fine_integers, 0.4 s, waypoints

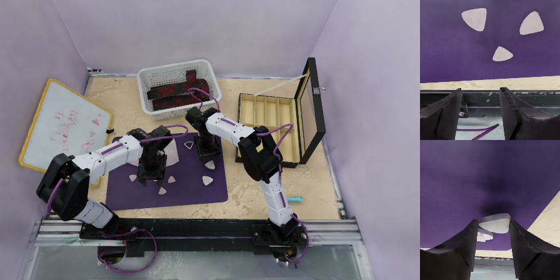R 282 -41 30, -3 -2 -100, 27 -96 2, 38. L 161 164 77, -1 1 -100, 2 -100 -1, 44. Camera -158 -18 990, 49 -2 -87, 3 -100 4
28175,-4109,3033,30924,4170,-479,3770,16149,16365,7726,-31299,-325,225,4408

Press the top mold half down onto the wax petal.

21778,-3143,4843,31055,3611,-228,2580,16147,16365,7725,-31299,-324,226,4446
